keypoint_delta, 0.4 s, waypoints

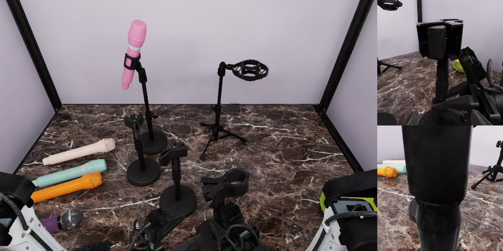R 59 563 318, -51 14 85, 85 -3 52, 16. L -8 498 264, 82 -4 57, 57 -5 -82, 55. Camera 648, -1 64 77, 100 1 0

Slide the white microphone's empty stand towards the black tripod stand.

R509478533535482525509486503 L500499500503500496497501504
